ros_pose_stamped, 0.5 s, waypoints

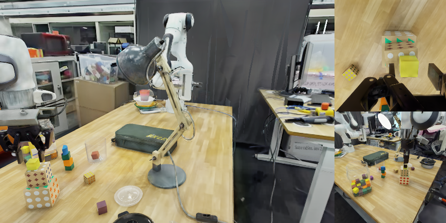R 401 133 156, 0 1 -100, -65 76 1, 52. Camera 145 -471 479, 83 46 -31, 49 -87 2
pose: {position: {x: 0.4012, y: 0.1333, z: 0.1559}, orientation: {x: -0.346, y: 0.938, z: 0.007, w: 0.001}}
gripper: {position: 0.0522}

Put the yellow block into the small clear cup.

pose: {position: {x: 0.4017, y: 0.1295, z: 0.1500}, orientation: {x: -0.345, y: 0.938, z: 0.000, w: 0.000}}
gripper: {position: 0.0476}
